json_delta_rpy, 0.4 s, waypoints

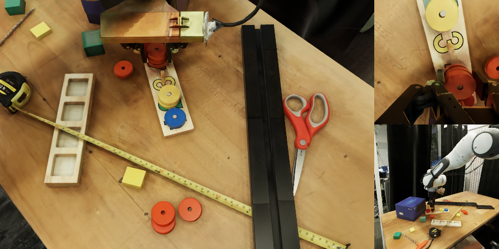R 692 -34 43, -2 0 -100, -62 78 1, 36. Camera 406 -336 568, 35 29 -89, 61 -79 -2

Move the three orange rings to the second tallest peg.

{"arm": {"position": {"x": 0.4, "y": 0.1, "z": -7.4}, "rotation": {"roll": 0.0, "pitch": -0.7, "yaw": 0.6}, "grip": 0.00}}
